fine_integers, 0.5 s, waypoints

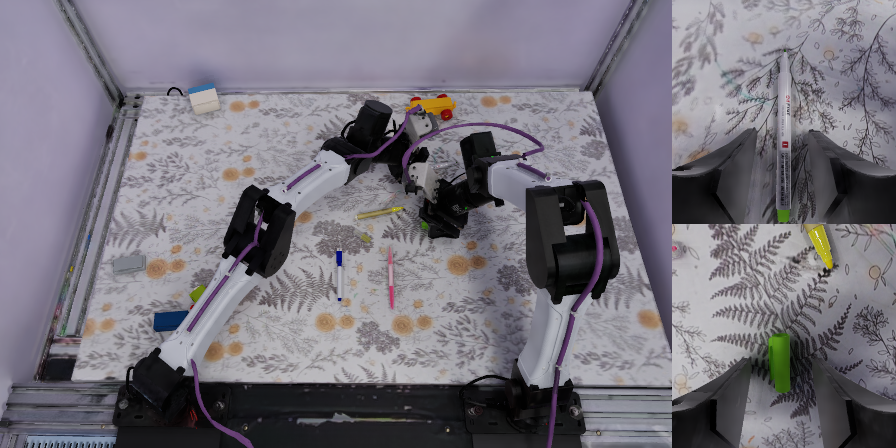R 374 -176 18, 12 59 -80, 98 -19 1, 47. L 520 -164 24, 24 -87 -43, -96 -27 0, 38. Camera -180 -15 978, 50 4 -87, 2 -100 -3
37407,-17588,1847,-20405,-16868,-6953,4734,52028,-16363,2369,17748,-13376,11124,3792

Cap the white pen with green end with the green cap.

37468,-16831,2204,-19902,-16573,-7310,4764,52008,-16374,2375,17716,-13396,11112,3830
